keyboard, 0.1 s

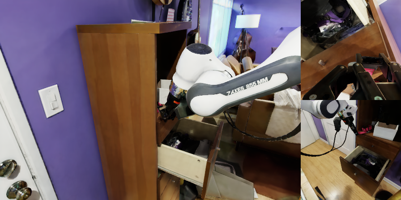R 70 382 632, -19 90 39, -90 0 -43, 33. Camera 388, -1 42 91, 100 2 0

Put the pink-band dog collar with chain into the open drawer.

> d4 r6 s2 x33
